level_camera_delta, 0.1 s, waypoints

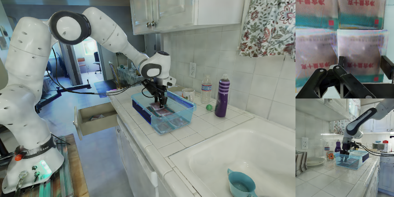R 43 408 871, -10 97 23, -43 -25 87, 64. Camera 438, -3 38 92, 100 7 0

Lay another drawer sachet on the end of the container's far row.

R500500500500500501514
